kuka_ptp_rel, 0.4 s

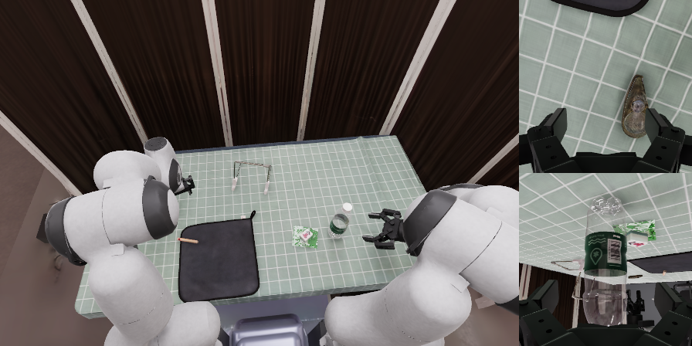R joints -13 3 -35 -152 59 107 -20, 338 -355 146, 38 78 -50, -90 44 1, 85. L joints 13 15 -2 -133 2 149 120, 519 342 91, 2 1 -100, -39 92 0, 70. Camera -85 20 1101, 57 0 -82, -2 -100 -2

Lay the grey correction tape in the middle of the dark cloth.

R: GRIP(84.5)
L: PTP_REL {A1 1.71, A2 1.58, A3 0.44, A4 2.41, A5 0.21, A6 -0.67, A7 2.53}
L: GRIP(69.8)
